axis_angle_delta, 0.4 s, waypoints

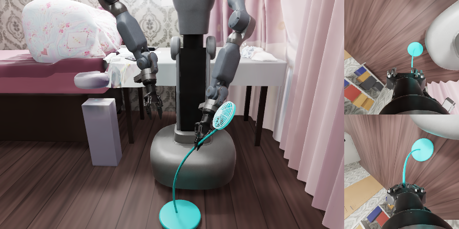R -571 -22 -253, -64 33 -69, 22 -78 -58, 13. L -474 177 -146, -51 -20 -84, 75 -58 -32, 69. Camera -1553 -3 353, 91 8 -40, 8 -100 -3

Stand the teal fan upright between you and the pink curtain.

right position: 2.0 7.8 4.1; rotation: -0.97 0.24 -0.01 9.3; gripper: 0.0
left gripper: 7.0
